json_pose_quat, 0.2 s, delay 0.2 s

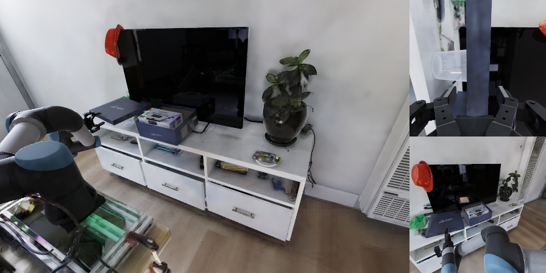R 543 591 127, 99 -16 0, 0 1 100, 59. Camera -180 -632 698, 73 44 -52, 48 -87 -6
{"arm": {"position": [0.543, 0.591, 0.127], "rotation": [0.538, 0.537, 0.462, 0.456], "gripper": 0.059}}

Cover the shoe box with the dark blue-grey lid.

{"arm": {"gripper": 0.019}}
